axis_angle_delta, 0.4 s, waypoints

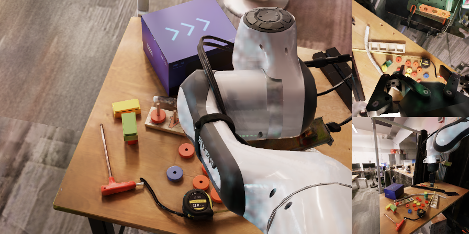R 383 4 260, -7 -3 -100, -33 94 -1, 82. Camera -195 144 1190, 59 -1 -81, 0 -100 1

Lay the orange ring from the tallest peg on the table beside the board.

position: 14.6 8.5 -5.0; rotation: 0.15 -0.08 0.99 11.5
